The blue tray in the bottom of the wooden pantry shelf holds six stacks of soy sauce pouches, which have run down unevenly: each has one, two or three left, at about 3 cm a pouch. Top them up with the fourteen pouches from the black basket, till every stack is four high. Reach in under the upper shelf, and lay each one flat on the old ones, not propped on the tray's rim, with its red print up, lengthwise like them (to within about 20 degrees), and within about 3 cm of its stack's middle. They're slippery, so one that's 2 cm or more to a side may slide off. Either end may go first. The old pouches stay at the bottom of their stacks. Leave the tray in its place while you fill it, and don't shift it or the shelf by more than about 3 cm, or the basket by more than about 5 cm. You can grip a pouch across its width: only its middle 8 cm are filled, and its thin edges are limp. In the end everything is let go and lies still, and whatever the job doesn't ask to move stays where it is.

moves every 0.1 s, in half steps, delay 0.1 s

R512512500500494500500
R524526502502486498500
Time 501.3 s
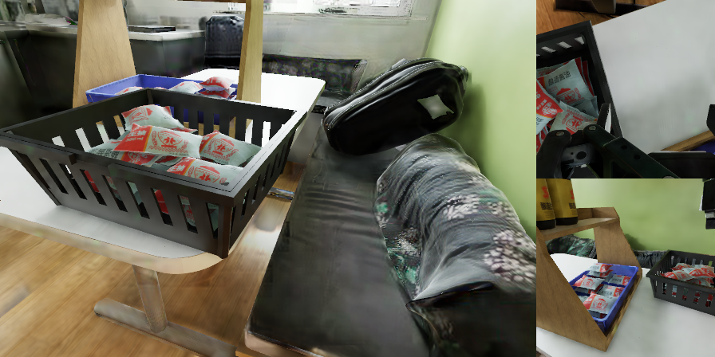C531 R389488386492599487419501558087e350401285

R550552503505472497500
R572574505507460495500
R599598505511446494500
R613616506513438494500
R621624507521432494500
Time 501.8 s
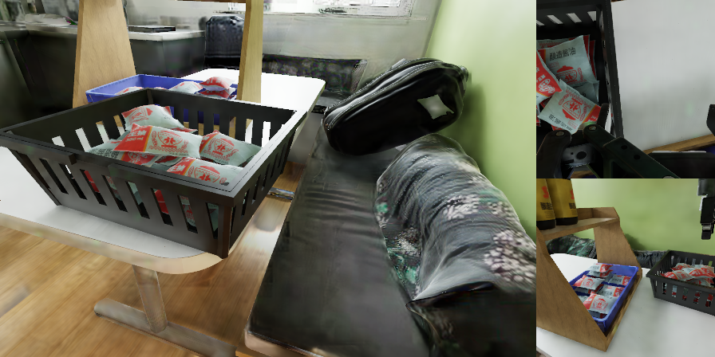C531 R400500387497600492407500536087e354401288

R621628505526430492500
R617622505534432494500
R611614504540434495500
R594600507541442499500
R581588510542448501500
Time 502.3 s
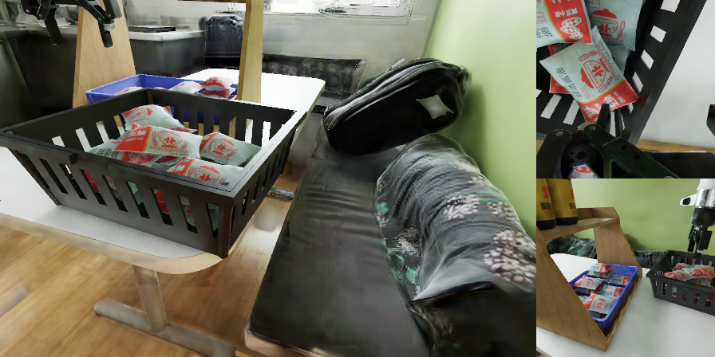C531 R420520388499599510400499499087e361401293

R569576514540456505500
R562568517538460505500
R562566517535462506500
R566564520535462506500
R567560524535464506500
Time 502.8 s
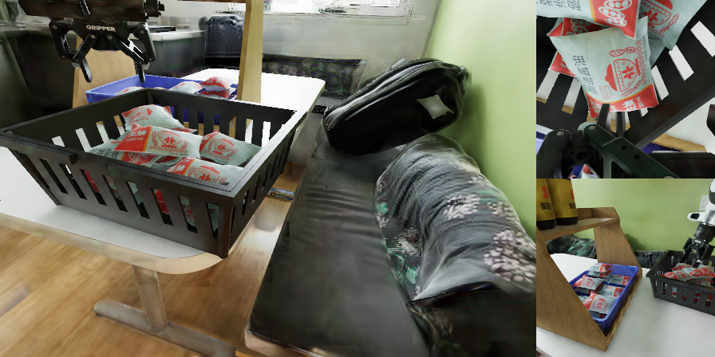C531 R431534387488593534404498472087e371403302

R564558526533466510500
R557548524527472509500
R553540524523478508500
R539526521515486507500
R527514521509492504500
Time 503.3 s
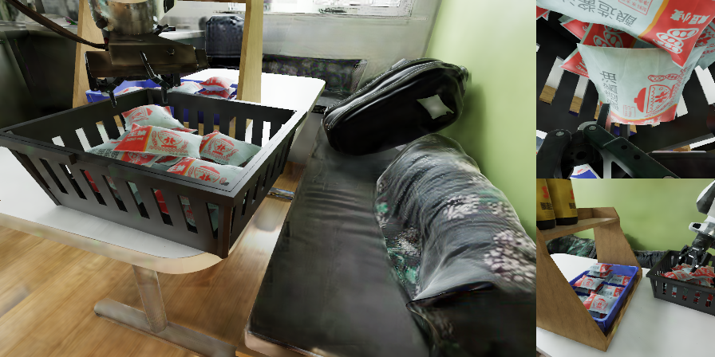C531 R439543388477586545411500455087e380407313

R517504519508496503500
R511498518506498501500
R510496514506498501500
R508496512506498501500
R506498509
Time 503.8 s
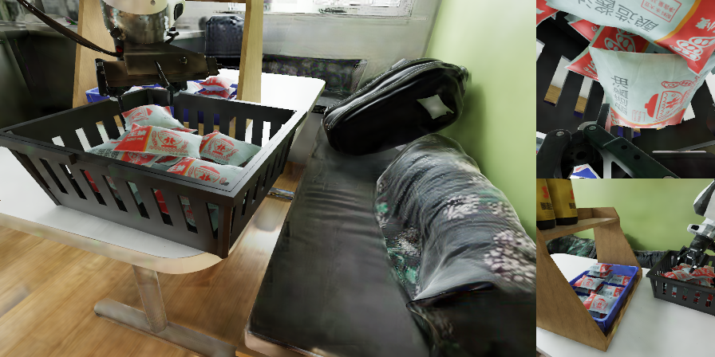C531 R440544390475585547412500453087e382408315

R507500505
R506502501
hold
hold
hold
